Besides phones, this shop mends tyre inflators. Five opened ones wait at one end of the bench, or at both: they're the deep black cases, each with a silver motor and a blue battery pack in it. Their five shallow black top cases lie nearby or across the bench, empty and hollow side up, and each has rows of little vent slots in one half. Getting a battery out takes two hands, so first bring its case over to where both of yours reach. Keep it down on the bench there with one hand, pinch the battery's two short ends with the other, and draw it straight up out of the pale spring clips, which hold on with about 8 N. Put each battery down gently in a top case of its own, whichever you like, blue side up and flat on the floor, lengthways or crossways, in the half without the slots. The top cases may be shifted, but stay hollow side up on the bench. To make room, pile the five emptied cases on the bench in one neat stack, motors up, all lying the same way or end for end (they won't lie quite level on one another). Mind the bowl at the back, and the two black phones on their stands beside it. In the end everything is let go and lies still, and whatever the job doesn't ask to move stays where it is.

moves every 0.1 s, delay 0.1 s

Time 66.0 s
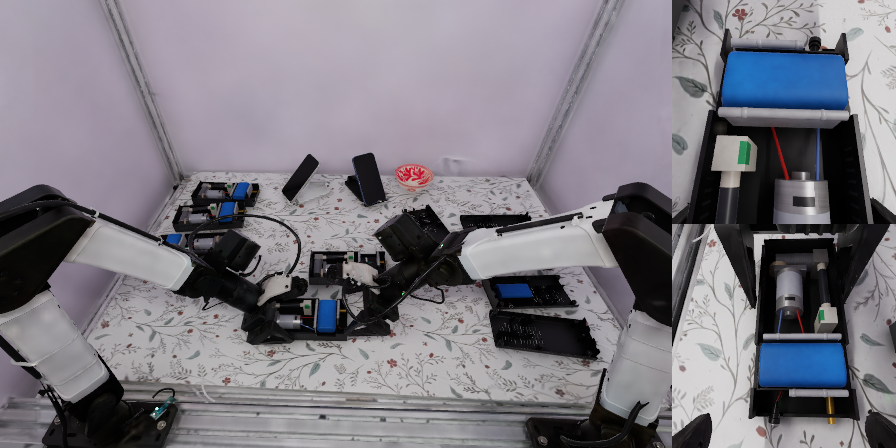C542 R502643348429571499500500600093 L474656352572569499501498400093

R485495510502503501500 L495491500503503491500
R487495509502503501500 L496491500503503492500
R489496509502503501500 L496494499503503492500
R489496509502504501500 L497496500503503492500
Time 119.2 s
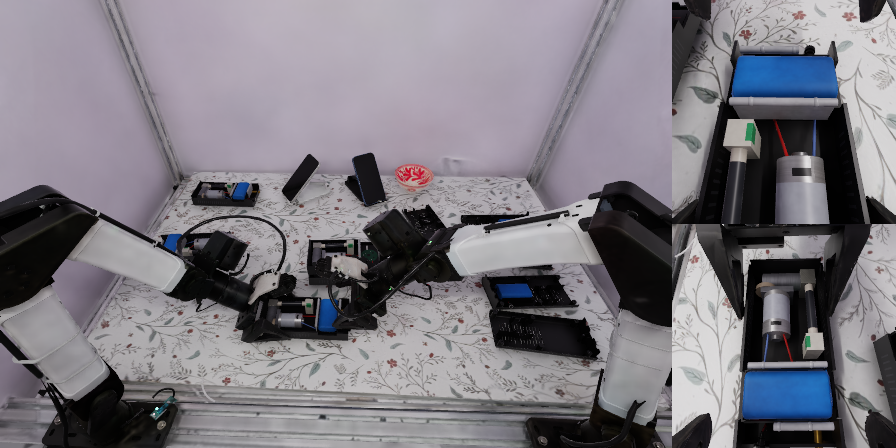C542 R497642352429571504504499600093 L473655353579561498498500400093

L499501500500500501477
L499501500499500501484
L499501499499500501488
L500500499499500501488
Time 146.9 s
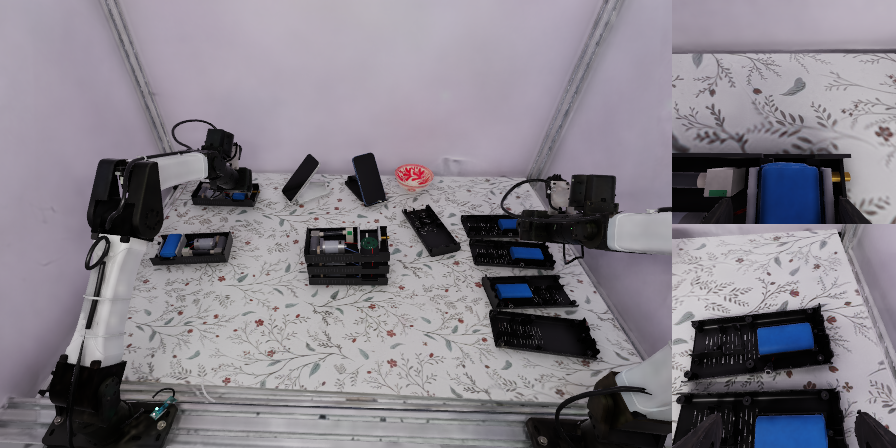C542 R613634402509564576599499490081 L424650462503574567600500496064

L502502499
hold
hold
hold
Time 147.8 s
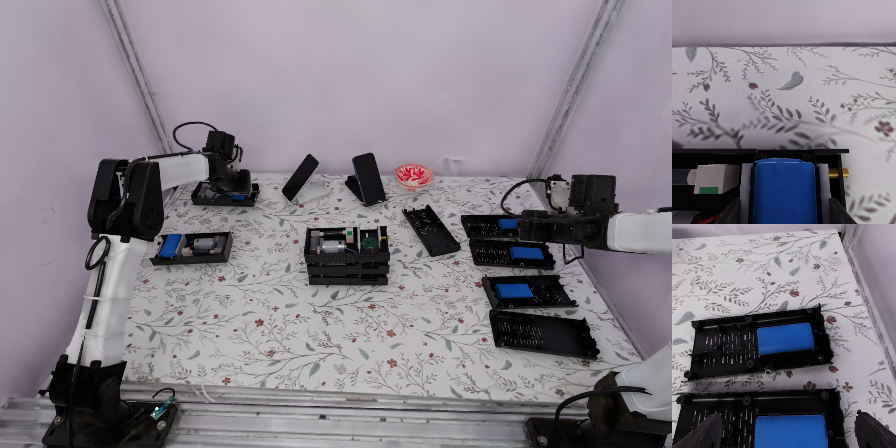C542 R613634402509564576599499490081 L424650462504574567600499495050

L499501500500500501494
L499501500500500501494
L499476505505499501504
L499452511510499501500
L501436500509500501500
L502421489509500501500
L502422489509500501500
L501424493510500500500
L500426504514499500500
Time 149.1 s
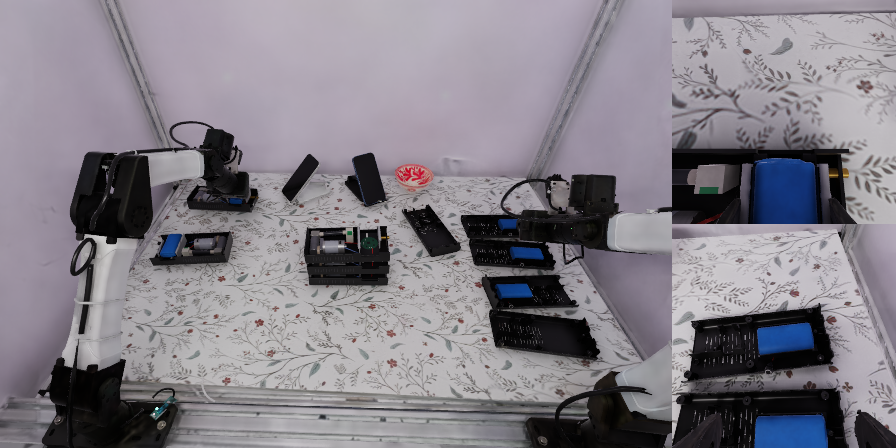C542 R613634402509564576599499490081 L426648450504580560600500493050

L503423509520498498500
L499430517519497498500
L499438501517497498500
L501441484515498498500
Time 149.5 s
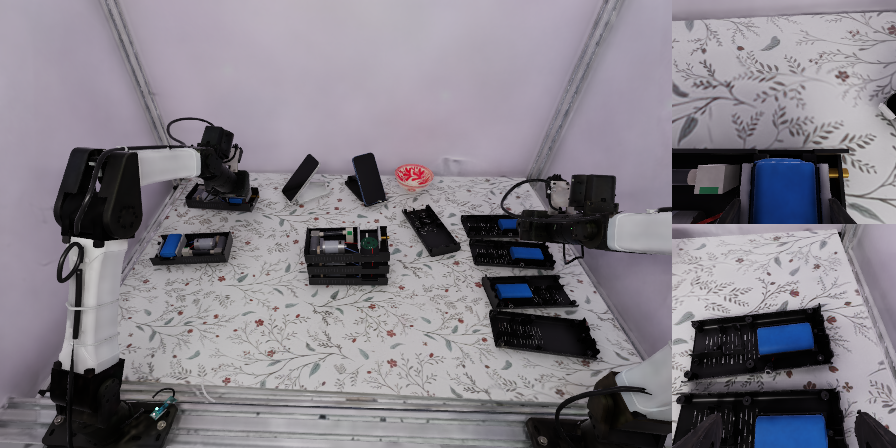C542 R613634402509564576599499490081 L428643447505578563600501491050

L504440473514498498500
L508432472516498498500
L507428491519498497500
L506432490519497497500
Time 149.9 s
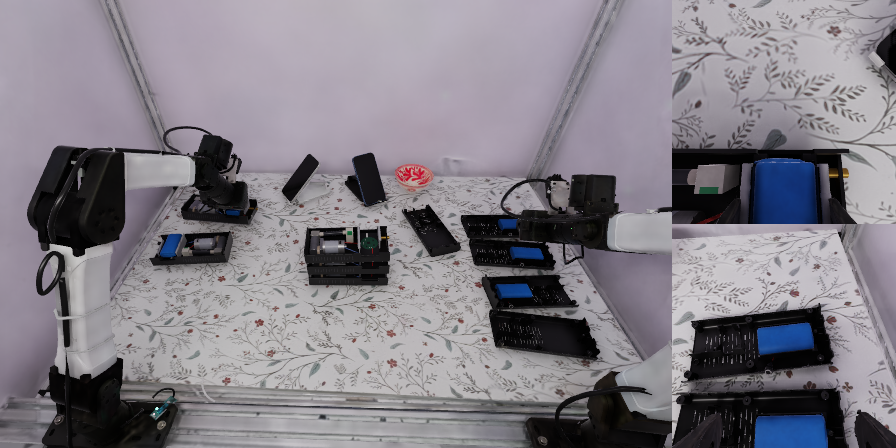C542 R613634402509564576599499490081 L430641432506580560599501489050

L504438486518497497500
L501447487516496498500
L503447481514497498500
L505444482515497497500
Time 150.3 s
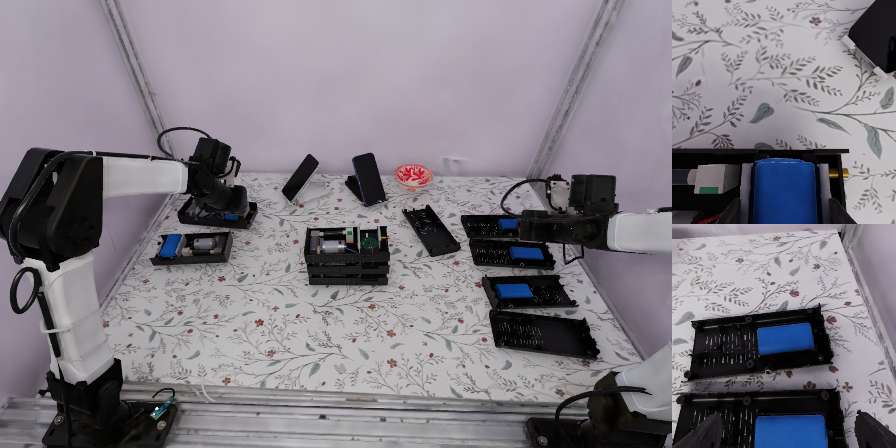C542 R613634402509564576599499490081 L432638424506579562599501489050

L505445474515497497500
L504447481515497497500
L505448481515497497500
L504450480514496497500
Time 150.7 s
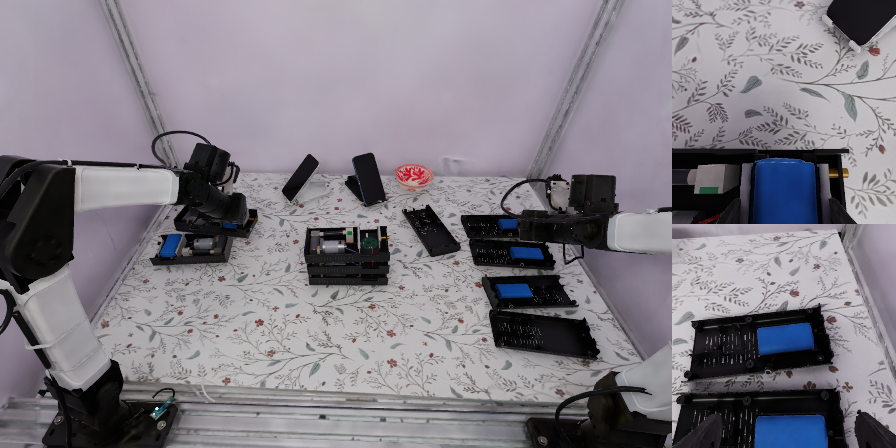C542 R613634402509564576599499490081 L435634413508577563599501487050

L504455472512496497500
L503456479512496497500
L502457477511496497500
L501460474510496497500
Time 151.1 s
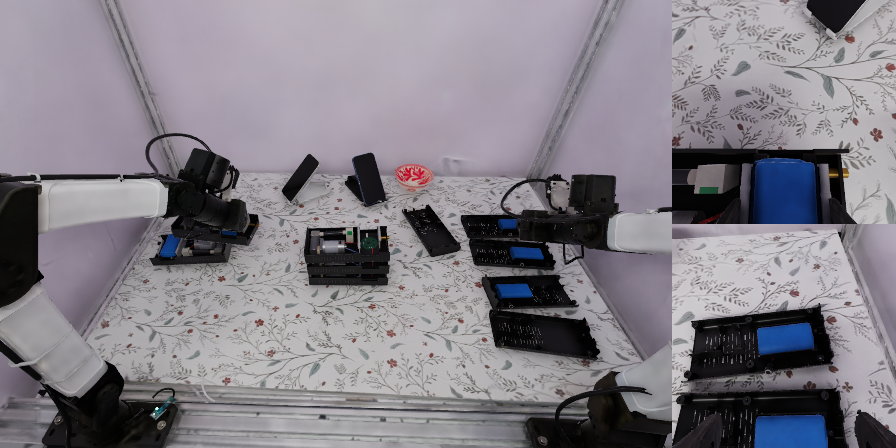C542 R613634402509564576599499490081 L438630403509576565599500486050

L502464466509496498500
L501466473508496498500
L503466474508496498500
L504467474508495498500
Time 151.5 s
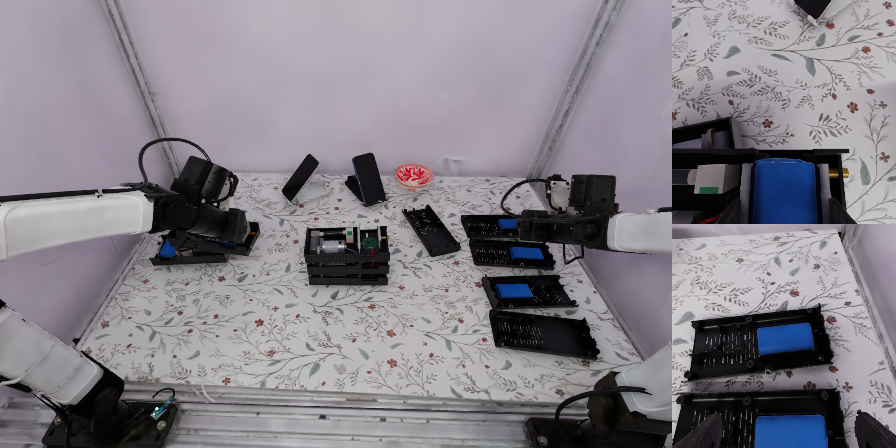C542 R613634402509564576599499490081 L440628393511575565599499484050

L507470466507495498500
L505472472507495498500
L507471475507494498500
L508472476507493498500
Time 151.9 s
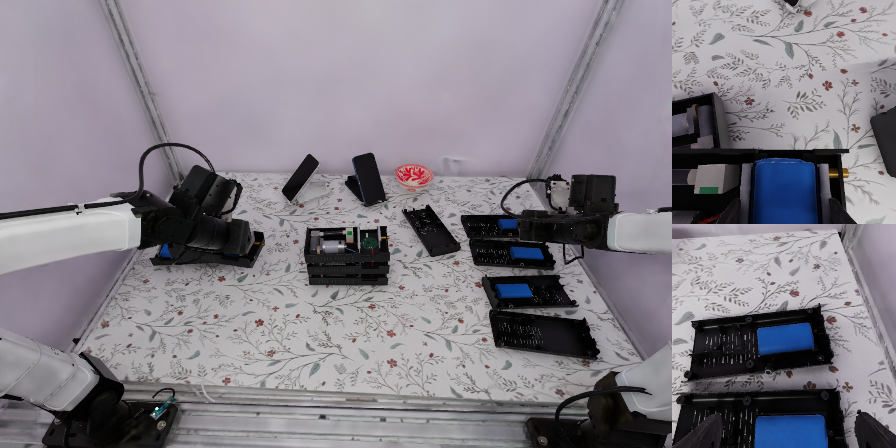C542 R613634402509564576599499490081 L446625381513575565598499482050

L512474471506493499500
L509473477506494498500
L510471480506493498500
L513470484507492497500
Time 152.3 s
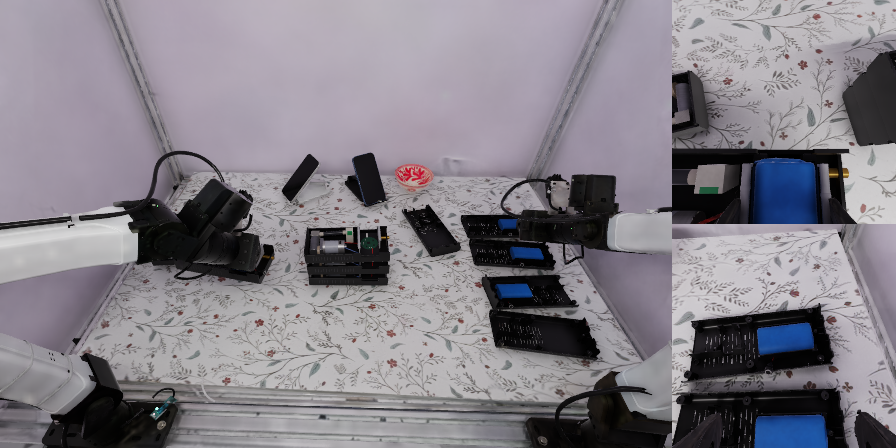C542 R613634402509564576599499490081 L452625371514576563598499480050

L521467482508492497500
L520464489508493496500
L524464494508492496500
L524467497508491497500
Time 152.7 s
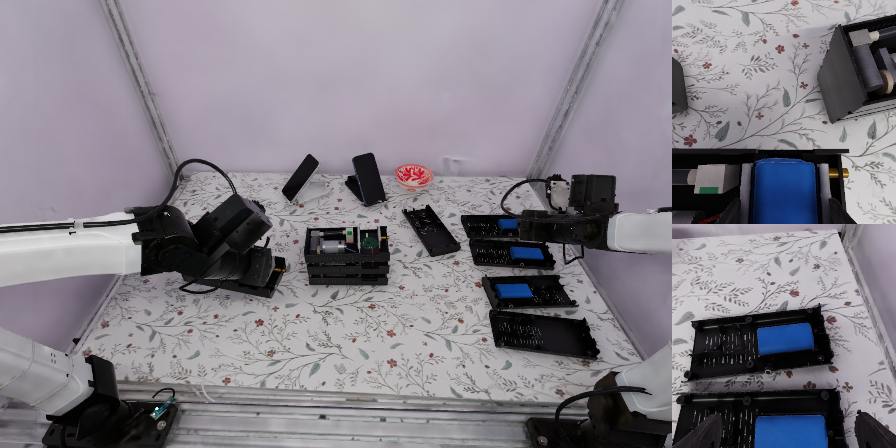C542 R613634402509564576599499490081 L461623362515577562598499478050

L530468494508492498500
L524470496507493498500
L524468498507493497500
L524467501508492498500
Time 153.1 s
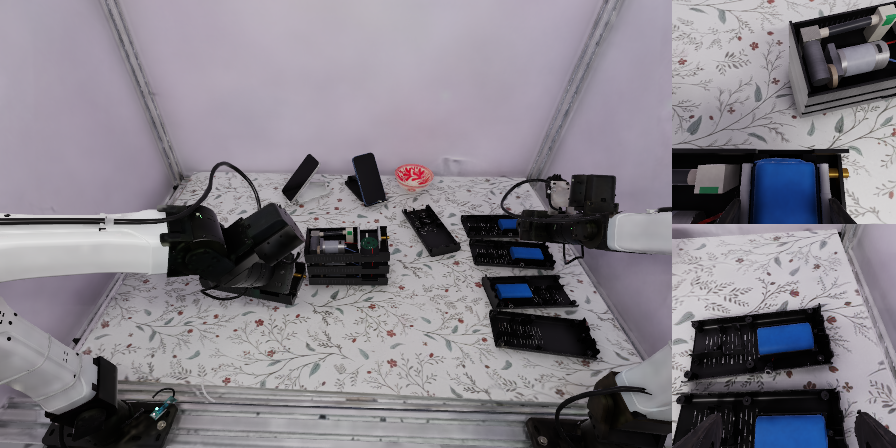C542 R613634402509564576599499489081 L472622357515577562598499479050

L532466499508493498500
L525469500508494498500
L525473499508494498500
L523476500508494499500
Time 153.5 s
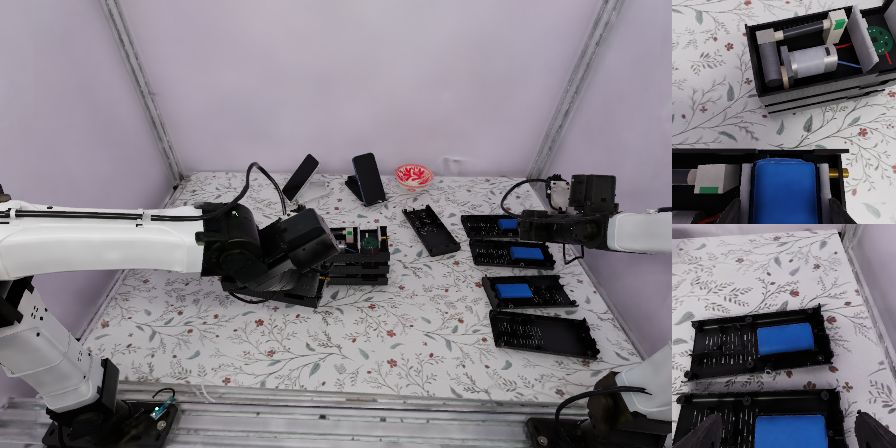C542 R613634402509564576599499490081 L483621354515577562598498479050

L529477500509494499500
L527491500508495498500
L517503504508495498500
L505502509508494498500
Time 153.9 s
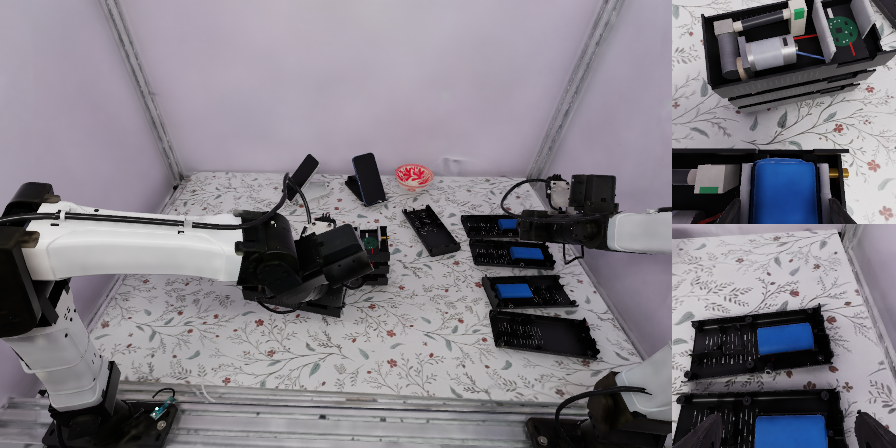C542 R613634402509564576599499490081 L493624350513578561598500479050

L502509512509494497500
L500516512509495498500
L499511511509495498500
L500514511509496498500
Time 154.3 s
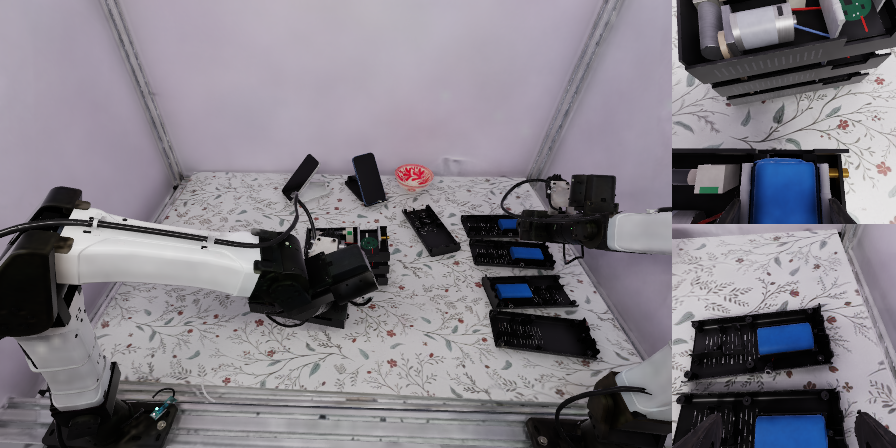C542 R613634402509564576599499490081 L493634350512578561598501481050

L502513512509496496500
L502504512509496496500
L502506512509496497500
L503504512509496497500
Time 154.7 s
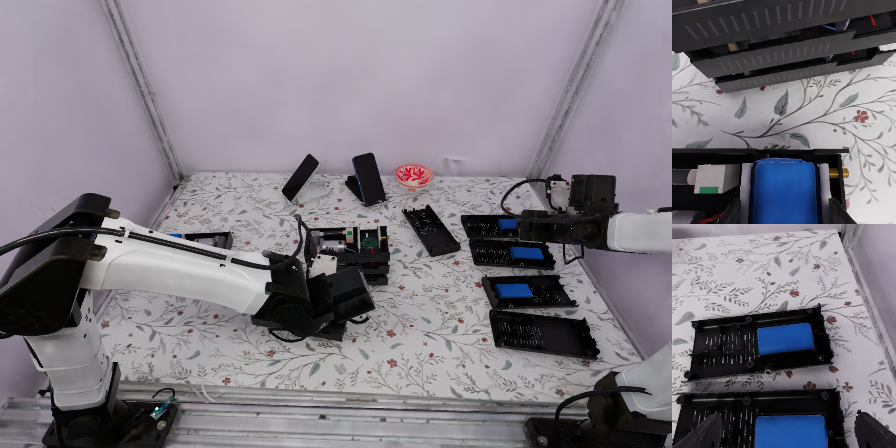C542 R613634402509564576599499490081 L493643350512578561598500481050

L503499512509496496500
L501500511509496498500
L501498511509496498500
L501494511509496498500
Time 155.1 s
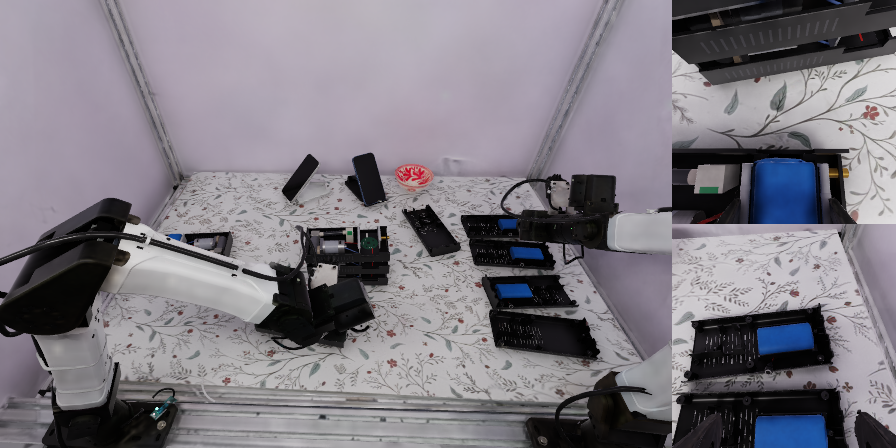C542 R613634402509564576599499489081 L494649350513578562598499481050

L499494510508496499500
L498492510507496499500
L498494508506497499500
L497497507505497500500
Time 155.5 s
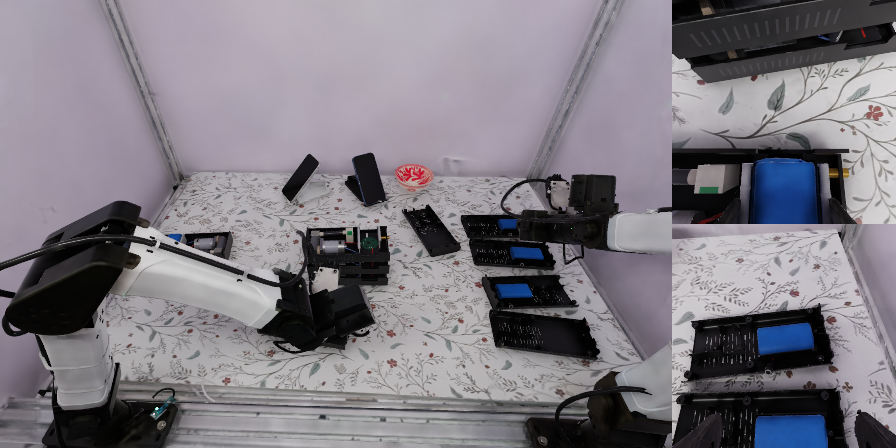C542 R613634402509564576599499490081 L494650351513577563598499481050

L497499505504497500500
L497502504502497500500
L497502504502497500500
L497501504
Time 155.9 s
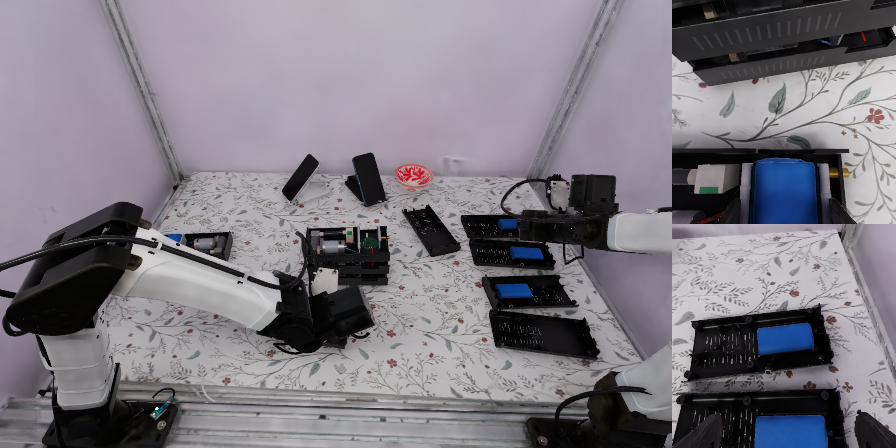C542 R613634402509564576599499490081 L494650351513575565598499482050

L497501503
L497501503
L497501503
L496501502
L497501502
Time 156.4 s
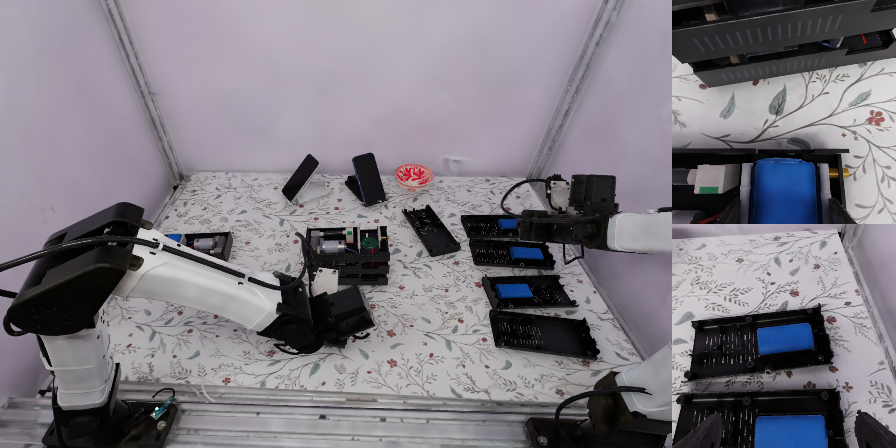C542 R613634402509564576599499489081 L494650352513575566598499482050

L497501502
L497501501
L497501501
L498501500
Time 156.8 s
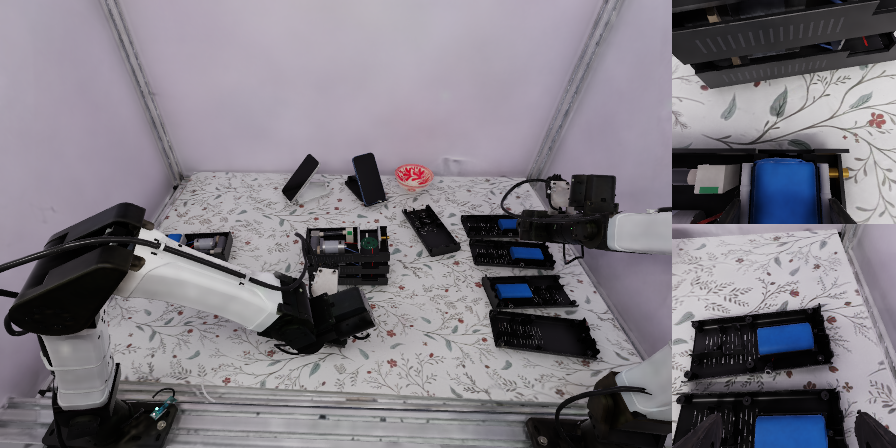C542 R613634402509564576599499489081 L494650352512574566598499483050

L498501500
L498501499
L498501499
L498501500
L498501500
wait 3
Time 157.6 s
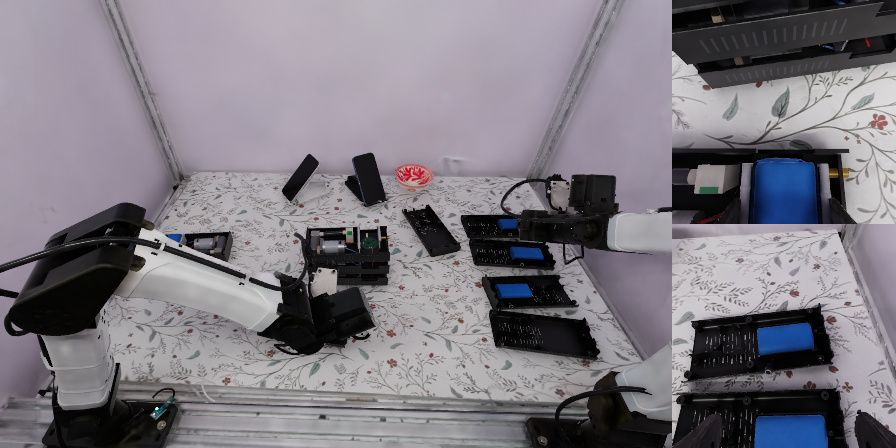C542 R613634402509564576599499489081 L493650352512574566599499483050

L499501499499501501514
L499501499499501501513
L500501499499501501510
L501498499
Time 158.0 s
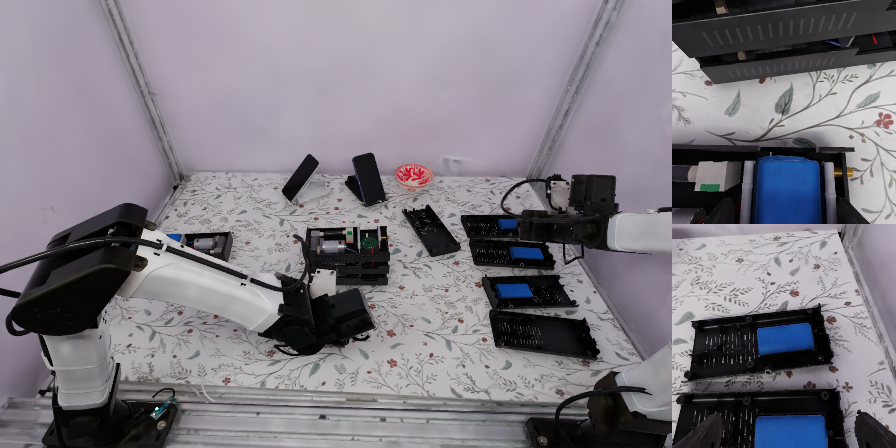C542 R613634402509564576599499489081 L493651352511575566599499485062

L502496500
L502496500
L503489501501502498500
L505482501502502496500
L506474502502502494500
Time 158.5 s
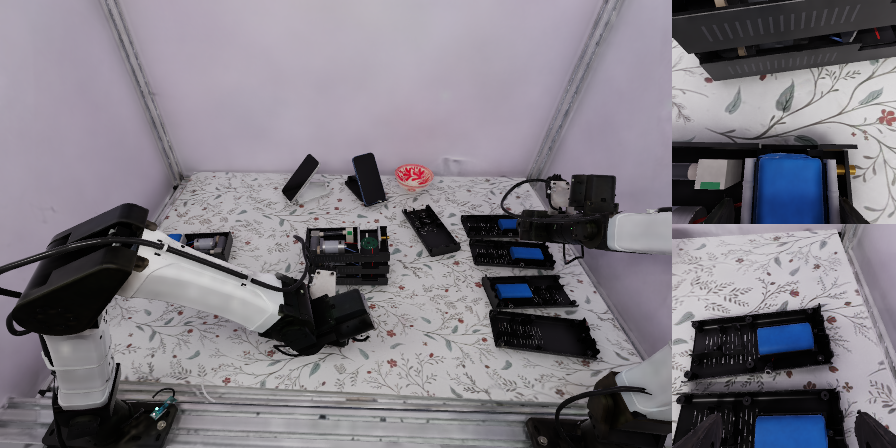C542 R613634402509564576599499489081 L493652351510575565599500484062

L507466502503501491500
L506461502503502491500
L505461501503502493500
R493500494499497500514 L500465502503508496500
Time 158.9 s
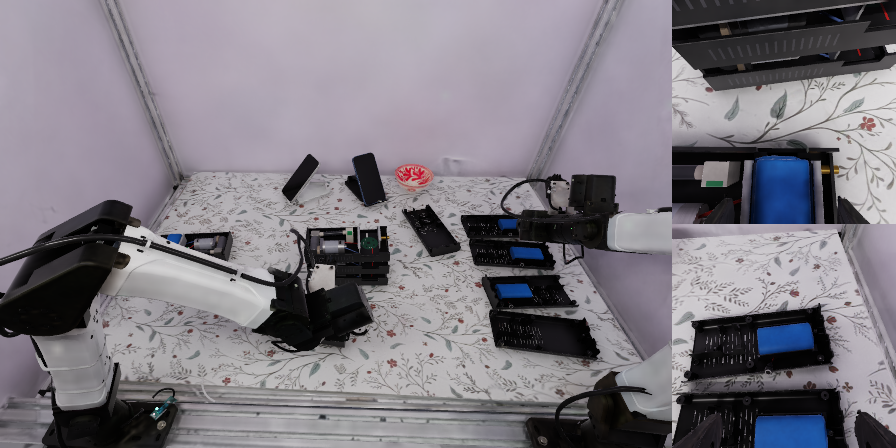C542 R613634402509564576599499489081 L494646351515574566599495484062

R486500488499495500514 L497469502503513498500
R474501479499490500510 L496474503504518499500
R465501470499486499500 L496480505504520498500
R459502467498483499500 L500485505505520497500
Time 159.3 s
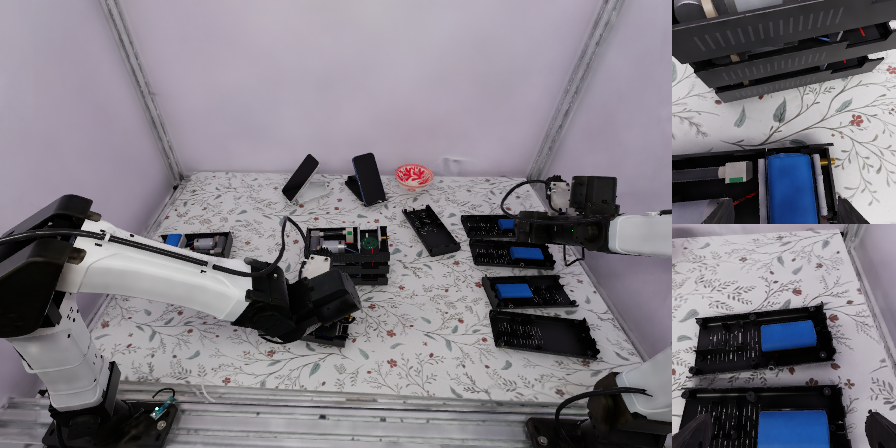C542 R610634399506563577600499494093 L490640351522573564596497471062

R457502466498482499500 L503487504505520496532
R457505466497481499500 L506486504505520495532
R456508463496481499500 L507483504505520494521
R466509470496485500500 L509482504505516493500
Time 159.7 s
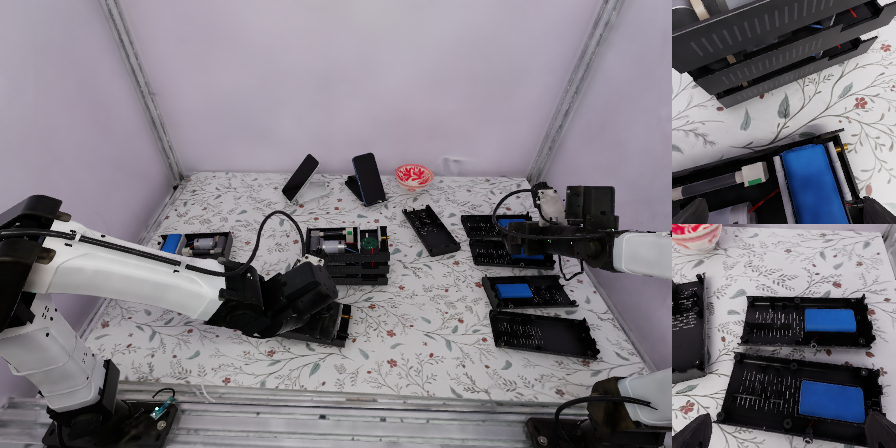C542 R599632392495563578600498507093 L487642352529574561591499458093

R467509469496485500500 L509482503505516493500
R466509468496484499500 L509482503505517493500
R459510463495482499500 L506484504505518493500
R466509469496485499500 L506483504505515493500
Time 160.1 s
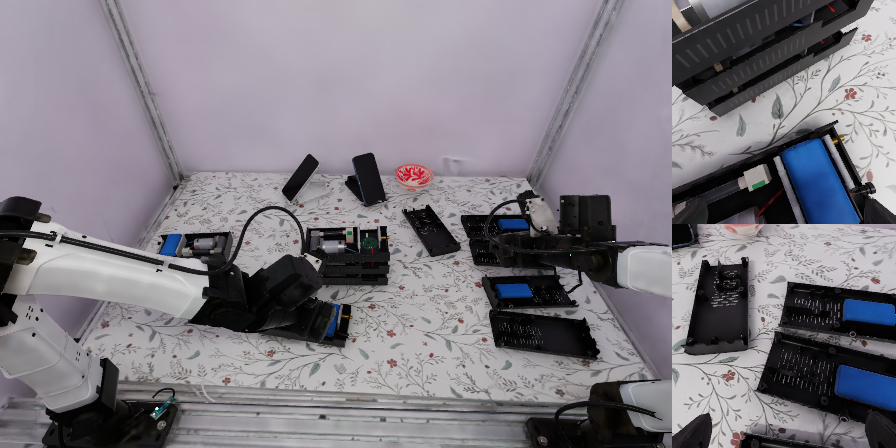C542 R590632384485563576598498521093 L486642352537573557584500445093

R467509469496485499500 L508482503506516492500
R467512468495485499500 L508482502506517492500
R460512464495482498500 L506482503506518493500
R468510470495485499500 L507481504506515493500
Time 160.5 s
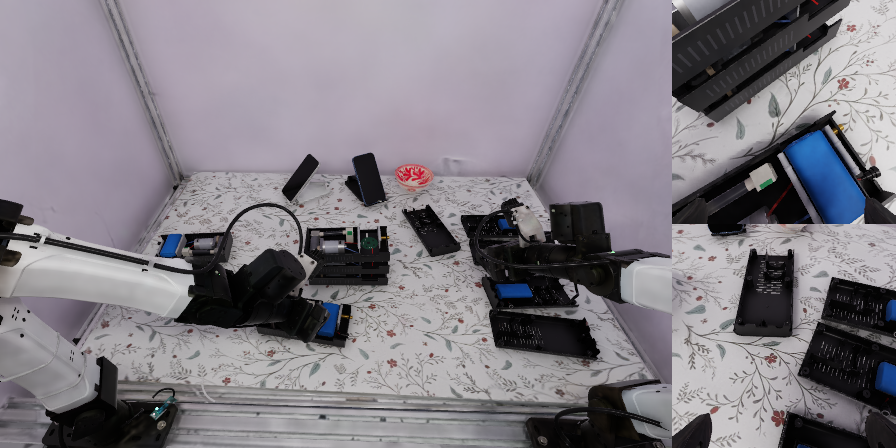C542 R578632376473564572593498537093 L483642352545573551575500434093

R468510472495485499500 L509480503506516492500
R467512472495485498500 L508482502506517492500
R459512468495483498500 L505484502506519492500
R468511473496486498500 L506482502506516492500
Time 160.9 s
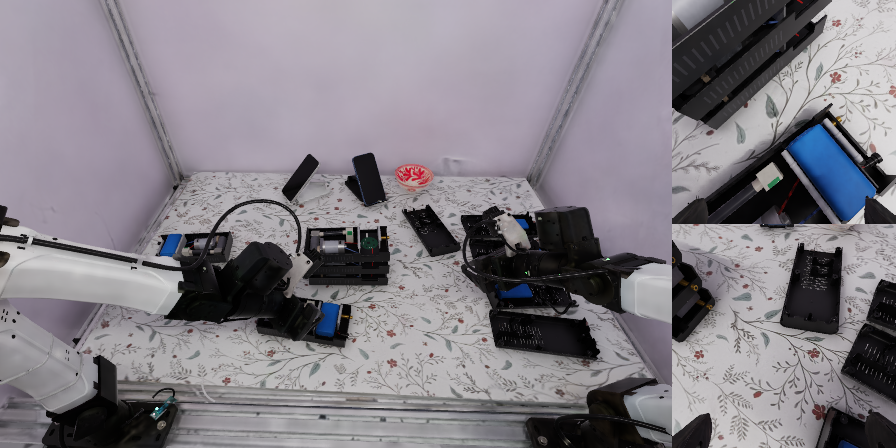C542 R567632370462565566586498551093 L482642353552572546566500425093

R471510475496487498500 L508480501506517492500
R470511477496488498500 L508480501506518492500
R461510474496485498500 L506481502506520492500
R469509479497488498500 L505483501506517492500
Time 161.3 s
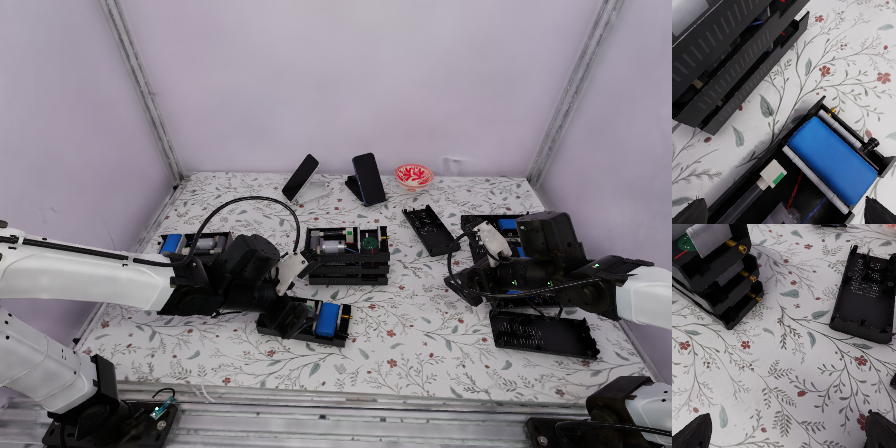C542 R558632364455565560579498561093 L481641354557571540557500418093

R470506484498489498500 L506483500506518492500
R467501488499489499500 L507482498507519491500
R457499488500486500500 L505481500507520491500
R464495493501489501500 L506481500507517491500
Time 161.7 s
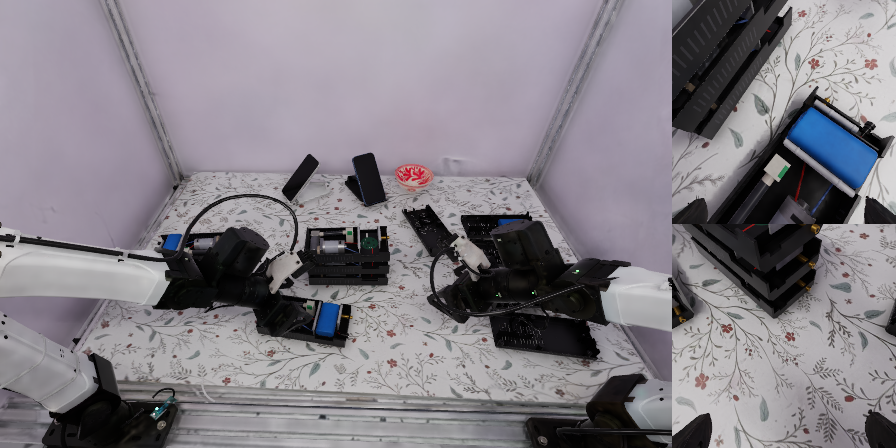C542 R546636357448570549568499574093 L478642354563571532545500411093

R463492495502489501500 L506481499507518491500
R460491496502489501500 L505482498507520491500
R452492494502486501500 L503483499507521491500
R462493496502488501500 L504484499506518492500
